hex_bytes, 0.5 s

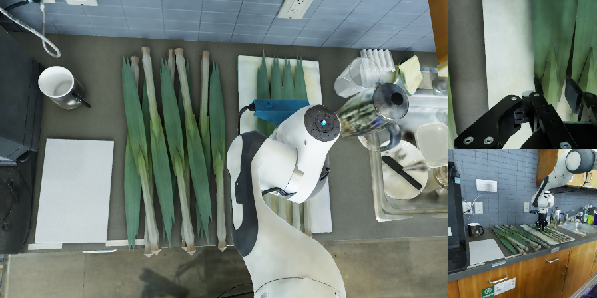R 242 831 143, 0 100 0, 100 0 2, 32. Camera 998, 14 97 18, 99 -14 0

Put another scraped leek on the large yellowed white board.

8AD60D6B780180F79FA1B
